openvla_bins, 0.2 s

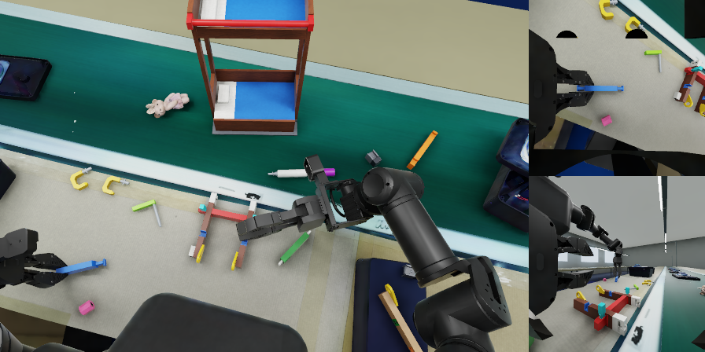R -46 119 762, -96 25 -12, -1 40 92, 38. L -480 224 833, 26 33 91, 24 89 -39, 14. Camera 881, 0 -39 -92

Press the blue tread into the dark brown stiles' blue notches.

129 128 129 128 130 127 90 136 119 112 135 141 130 0
